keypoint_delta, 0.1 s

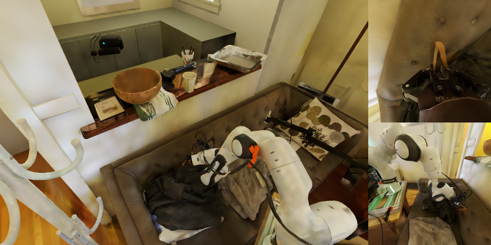R 39 1124 798, -48 76 45, 77 61 -21, 30. Camera 1045, 0 69 73, 100 0 0

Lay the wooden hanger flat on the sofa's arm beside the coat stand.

R486515510503502502503502500
